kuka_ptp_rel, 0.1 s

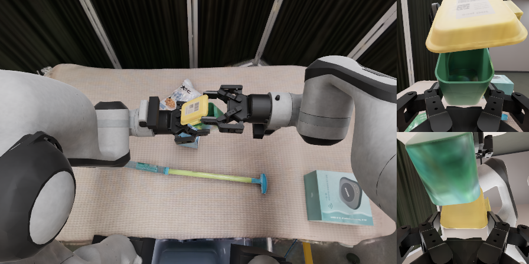R joints 6 -2 -7 -142 85 89 3, 422 0 340, -6 100 -4, -99 -6 13, 69. L joints -23 12 23 -147 -99 86 112, 428 2 236, 13 -99 4, -99 -13 1, 56. Camera 146 -15 848, 37 5 -93, 13 -99 0

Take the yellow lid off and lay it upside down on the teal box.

R: PTP_REL {A1 -1.23, A2 -3.01, A3 -0.23, A4 1.05, A5 -6.06, A6 1.86, A7 6.93}
R: GRIP(28.5)
L: PTP_REL {A1 0.65, A2 -0.52, A3 1.24, A4 -0.98, A5 2.51, A6 1.11, A7 0.32}
L: GRIP(16.2)
